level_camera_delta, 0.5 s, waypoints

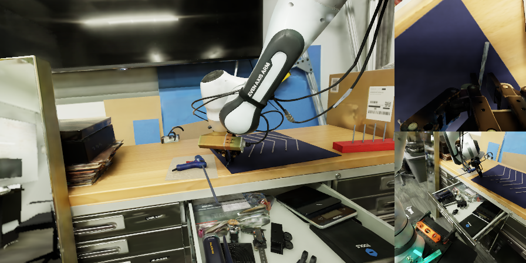R 106 279 701, 18 89 41, -92 0 40, 14. Camera 298, -2 23 97, 100 7 0

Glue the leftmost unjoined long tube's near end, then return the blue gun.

R500500500500500500492
